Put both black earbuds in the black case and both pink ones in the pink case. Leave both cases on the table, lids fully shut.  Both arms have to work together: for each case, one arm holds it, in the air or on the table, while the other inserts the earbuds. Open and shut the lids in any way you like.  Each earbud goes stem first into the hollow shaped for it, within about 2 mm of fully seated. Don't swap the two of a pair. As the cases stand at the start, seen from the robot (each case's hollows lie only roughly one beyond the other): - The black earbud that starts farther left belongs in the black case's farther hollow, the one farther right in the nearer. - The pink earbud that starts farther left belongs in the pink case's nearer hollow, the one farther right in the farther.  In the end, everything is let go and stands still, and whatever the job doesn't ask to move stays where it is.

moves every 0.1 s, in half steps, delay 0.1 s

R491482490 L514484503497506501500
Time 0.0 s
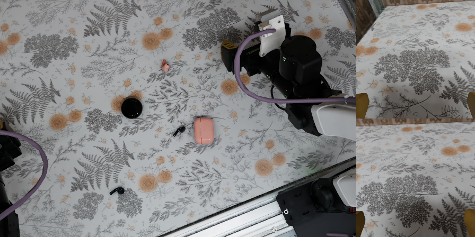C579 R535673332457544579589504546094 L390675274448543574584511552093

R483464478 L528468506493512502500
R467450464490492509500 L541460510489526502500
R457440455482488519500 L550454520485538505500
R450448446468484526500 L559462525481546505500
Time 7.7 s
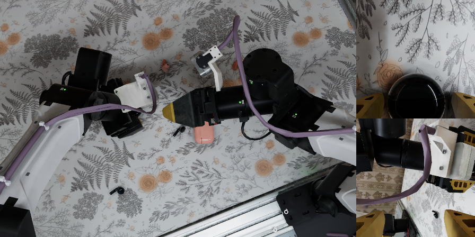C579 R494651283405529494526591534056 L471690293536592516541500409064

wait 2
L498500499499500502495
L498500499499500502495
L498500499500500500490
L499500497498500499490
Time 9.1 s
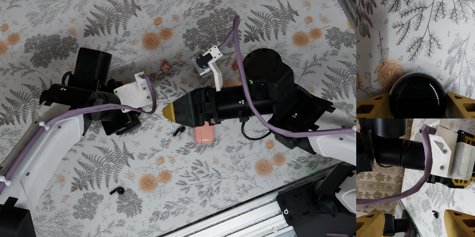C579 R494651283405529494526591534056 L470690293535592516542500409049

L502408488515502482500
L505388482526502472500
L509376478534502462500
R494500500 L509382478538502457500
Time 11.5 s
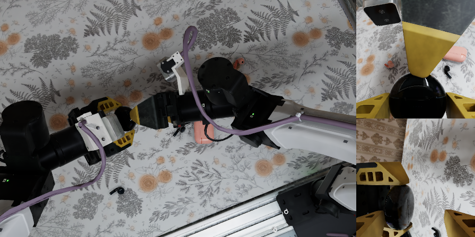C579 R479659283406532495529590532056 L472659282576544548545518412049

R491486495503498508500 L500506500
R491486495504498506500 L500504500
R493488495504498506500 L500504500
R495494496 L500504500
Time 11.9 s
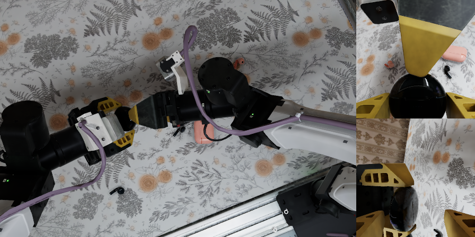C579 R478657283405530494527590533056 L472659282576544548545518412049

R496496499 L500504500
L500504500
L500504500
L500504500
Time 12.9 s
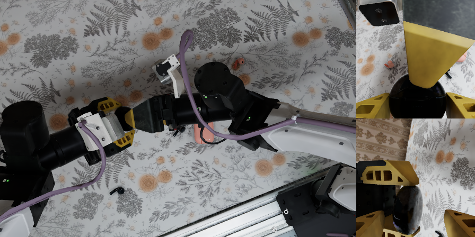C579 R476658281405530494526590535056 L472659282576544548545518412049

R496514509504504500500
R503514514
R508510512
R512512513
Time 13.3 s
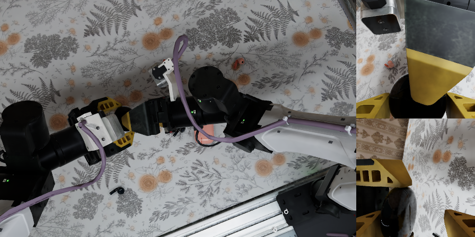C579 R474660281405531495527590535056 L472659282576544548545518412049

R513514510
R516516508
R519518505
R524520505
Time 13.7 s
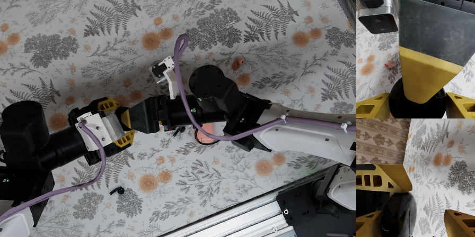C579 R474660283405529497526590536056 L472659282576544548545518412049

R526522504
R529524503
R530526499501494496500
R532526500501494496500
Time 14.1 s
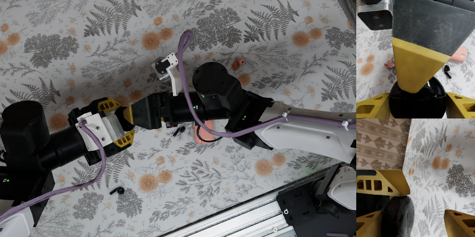C579 R476660285404529498526590535056 L472659282576545548545517412049

R534526500502494494500
R534526500500496494500
R537524499500496494500
R537520497500496494500
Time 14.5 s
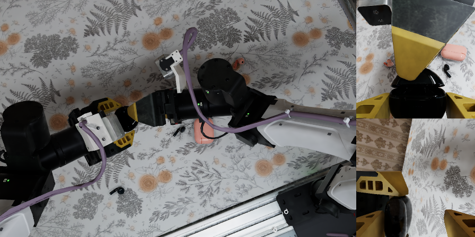C579 R477660286404528497525590536056 L472660282575545548545517412049

R539516498500496494500 L501496503
R540512496500496494500 L501494503
R535508492500494494500 L501494503
R529504486500494496500 L501494503
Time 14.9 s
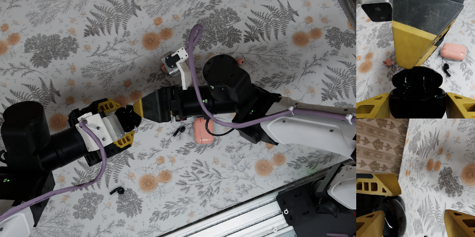C579 R480661288404529499527589536056 L472660282575546547545516412049

R525504484500492496500 L501494503
R524506483500494496500 L501494503
R523508485500494496500 L501494503
R523506485499494497500 L501494503
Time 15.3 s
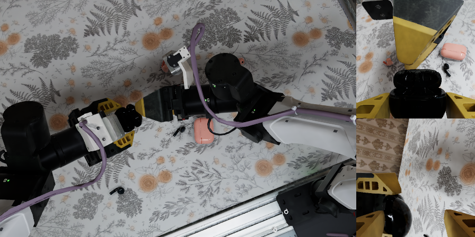C579 R481661288404530498527589536056 L472660282575546547545516412049

R521506485499494497500 L501494503
R518506488499494497500 L501494503
R510504491 L501494503
R507504494 L501494503
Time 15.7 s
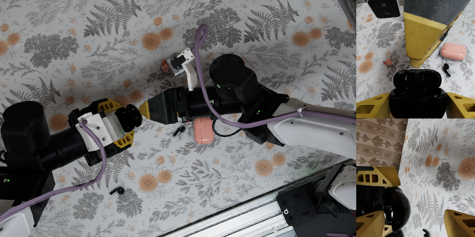C579 R483661287405530496527589536056 L472660282575546547545516412049

R503504497 L501496503
L501496503
L501496503
L501496503
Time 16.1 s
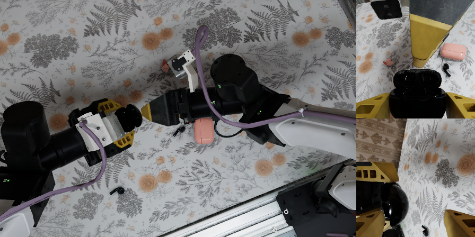C579 R483662286405531495527589536056 L472660282575545547545517412049

L501496503
hold
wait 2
R515486506 L502506505496486500500
R532472512 L505514510490472498500
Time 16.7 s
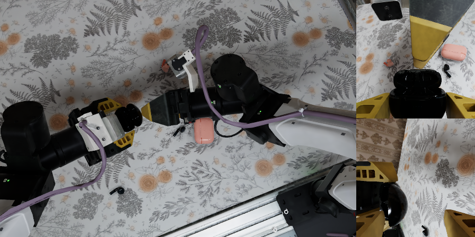C579 R484662286405531495527589536056 L472660282575545548545517412049

R544460515514494503500 L505534519486458497500
R548460510524486505500 L507552520480450496500
R537478497532478506500 L502568527478442496500
R530492490536472506500 L498576538480438496500
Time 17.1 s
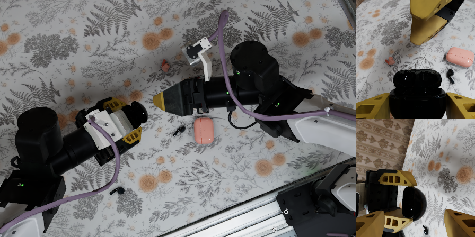C579 R490654291404527498524587544056 L475663284570546555556512418049

R519502484538470506500 L493586540480436496500
R513504484538470508500 L489580539482438497500
R507504483529476507500 L486556531488446498500
R501506486528480506495 L484544526494454498500
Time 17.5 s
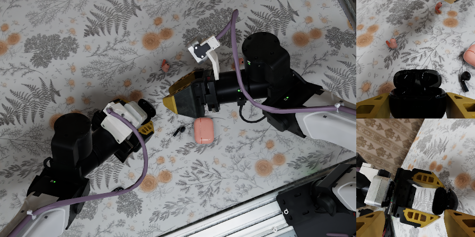C579 R493653290403524491514578561056 L478675288557552563573502432049

R500510489526482506495 L481538521496460499500
R498512493523484507500 L482544514496464500500
R498514495519486505500 L484542507496470500500
R497514497516488504500 L486534503496474500500
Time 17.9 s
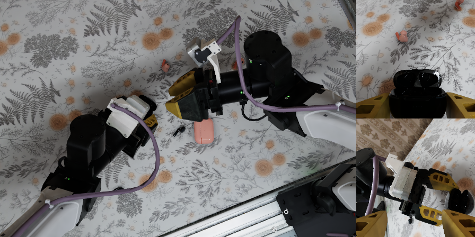C579 R493652289404523486506570571051 L478680291549553569582499443049

R497514497516488504500 L484530502497480501500
R496512499518488505500 L485530501499482502500
R496512499518488505500 L486532499499486504500
R494512500519488505500 L486532497499488504500
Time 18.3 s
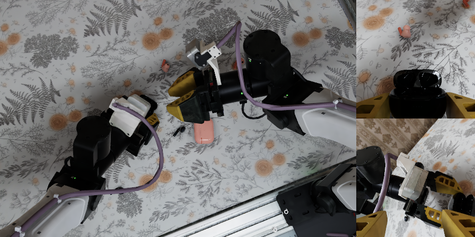C579 R494652289404522483501564576051 L478683292546553571584498446049

R494510500517488507500 L487528495499488504500
R493508502513492505500 L488522493499488504500
R495506502507494503500 L488518493499488504500
R494504504504496501500 L488516491499490504500
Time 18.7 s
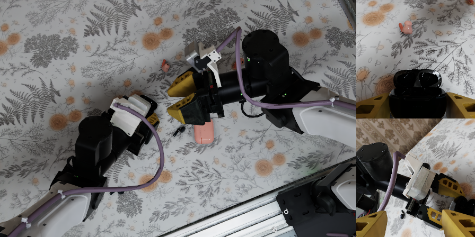C579 R494653288404521481497559581051 L478685293546553571585498447049

R494506504 L487516490499490504500
R494506504 L487518490499490504500
R494502504 L487518490499490504500
R494496504 L488516491499492504500
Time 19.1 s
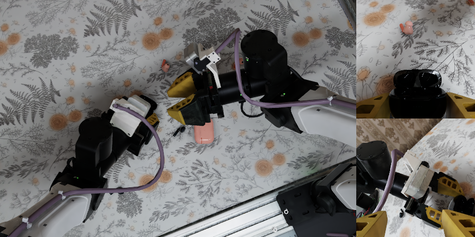C579 R494655288404522480496559581051 L477686292544553572586498448049

R496492505 L493508497499494502500
R496492505 L495500502
R497494503
hold
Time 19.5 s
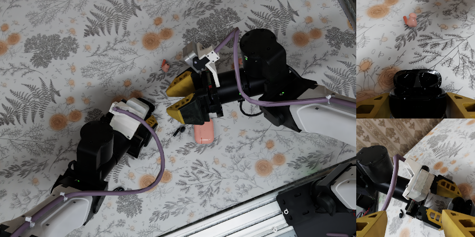C579 R493654288404521480495558581051 L476687291542554573587499451049

hold
hold
hold
R500502500513492505500 L501502498500500500517
R500502500527486508500 L503502499500500500517
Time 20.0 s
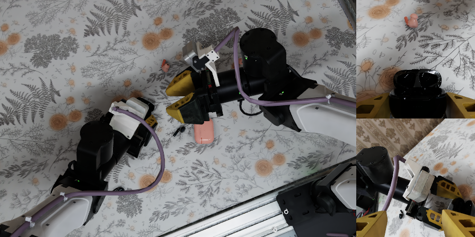C579 R493654288404521479495557582051 L476687292542554573587499451054

R501502498534480511500 L495476485500500500511
R502500494540478513500 L486450471
R503500493532482510500 L484444470
R504504491533480509500 L481426465493506506500
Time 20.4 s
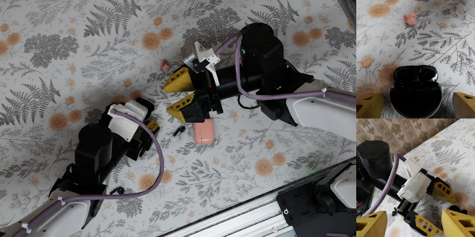C579 R492653289405519475485543589051 L475685289542554573587499451065

R504506489535478509500 L479434455482512514500
R504508489535478509495 L471452431470518523500
R507514488534478507495 L469458419466524527500
R508518486525482503493 L476476424469524524500
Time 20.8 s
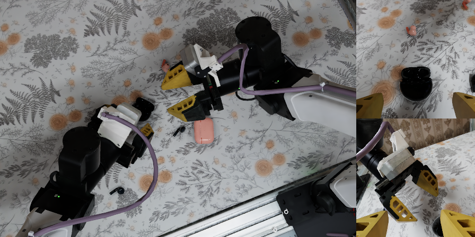C579 R492652289407518469472520594047 L472672284541559570586502448065

R507516488523482502490 L475496411465526525495
R508518486523482502491 L473504399465526525495
R510518487519482501500 L473496404468526522495
R510518487521482502495 L474492402470526521490
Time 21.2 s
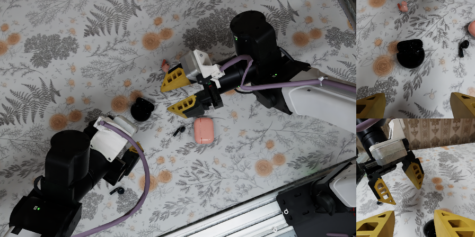C579 R492652289408519464464503593036 L468672272538573557581504441060

R510520485521482502500 L473494399470528521490
R510520485517482500500 L473500404471526519490
R511520483519480501500 L473508399469528520490
R513518484519480501500 L475514400469528520490
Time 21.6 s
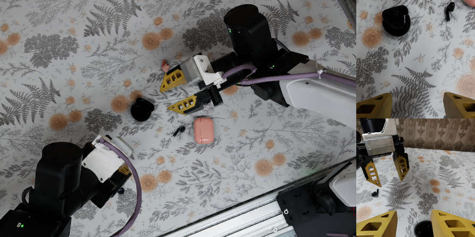C579 R491652289411521460457486589032 L464673261534583545575505434044

R514518482516482502500 L479512410471526519490
R514520480505488498500 L481518422472524517490
R514520480496492494500 L486524432475522516490
R512516481490494494500 L486526441476520517490
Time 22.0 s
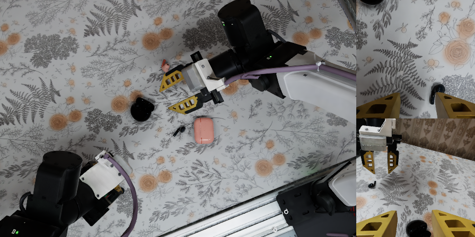C579 R492652289412523458453475584032 L461676253531589533569503427030

R510512485488496493500 L485526445476518517494
R510510485488498493500 L487524450479516515500
R510510487486498492500 L488524454480514512500
R507508488488498493500 L489524461484512509500
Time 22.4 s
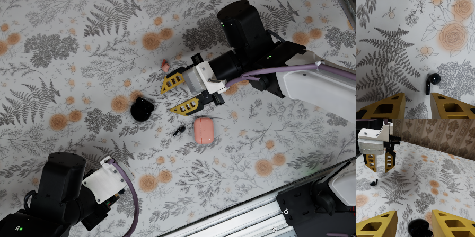C579 R492653288413524457451475584032 L461679250528592527564503423023

R506508490490498494500 L491526462484510509500
R505504493493500497500 L491528462484508509500
R501502496 L492526467486508508500
L494524472487508506500
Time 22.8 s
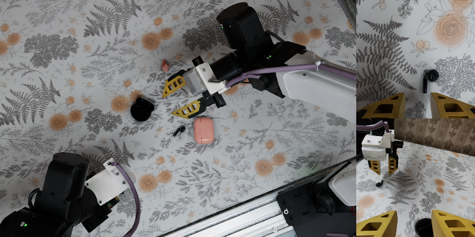C579 R493654287414524455450480584032 L460682248526594522563501422023

L494516476490508505500
L495510479492508503500
L495504479494508504500
L495504479494508504500
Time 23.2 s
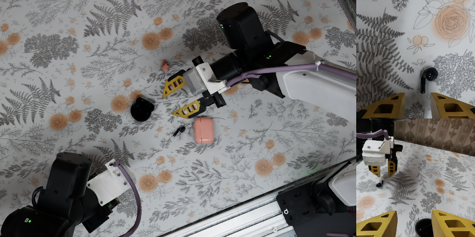C579 R493654287414523455450480585032 L460684247526594521562500422023

L495504479494506504500
R501504498 L495504479494506504500
R501504498 L495504479494506504500
L495502481495504502500
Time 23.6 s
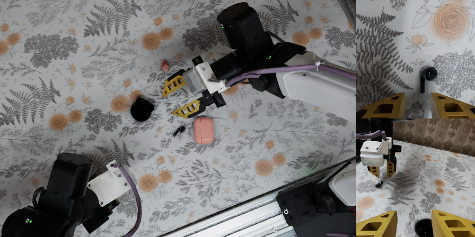C579 R493654287414523455451480585032 L460684247525595520561501421023

L495500485495502502500
L496498488
L498496493
L499496497
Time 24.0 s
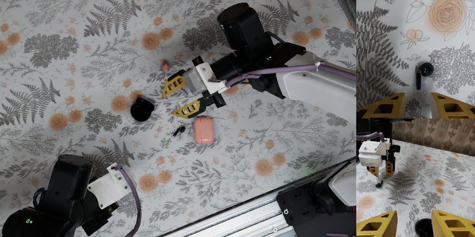C579 R493654287414523455451480585032 L460685245525595518560500420023

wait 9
L503508503501500498500
L503516503
L504524501
L504526501499502497500
